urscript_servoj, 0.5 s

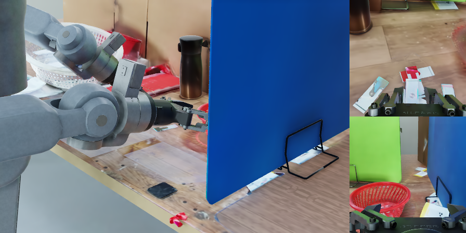R joints -98 80 34 127 9 -13 -5, 417 -215 136, 95 14 -27, 14 -99 -1, 103. L joints 23 -42 48 -114 -88 8 -56, 476 101 21, 68 -15 -72, -11 -99 10, 34. Camera -112 -908 483, 50 78 -38, 84 -54 -1
servoj([-1.7149, 1.4008, 0.5919, 2.2114, 0.1625, -0.2183, -0.0864]) # right
rq_move(0) # right
servoj([0.4025, -0.7301, 0.8313, -1.9917, -1.5338, 0.1479, -0.9857]) # left
rq_move(170) # left

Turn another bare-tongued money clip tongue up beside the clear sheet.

servoj([0.4086, -0.7362, 0.8313, -1.9719, -1.5252, 0.1438, -0.9724]) # left
rq_move(216) # left
